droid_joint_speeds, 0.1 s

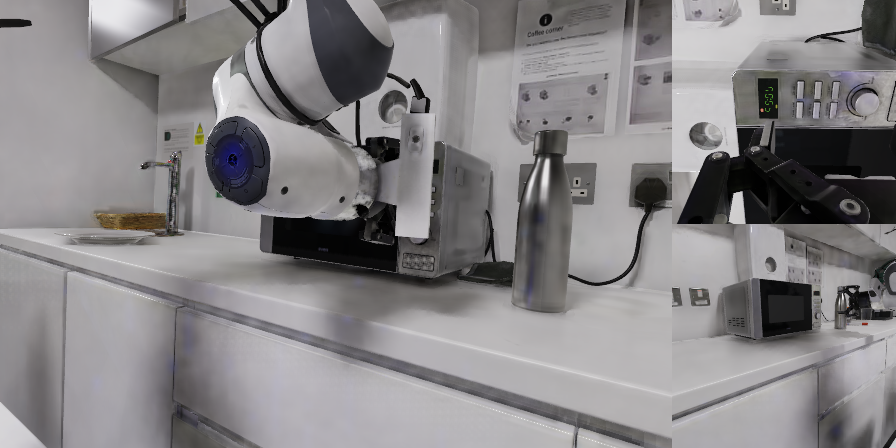R joints -28 -12 -5 -156 136 120 114, 526 -183 155, 100 7 -3, -3 0 -100, 88. Camera -28 -469 131, 80 59 -4, 60 -80 5

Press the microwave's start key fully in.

done
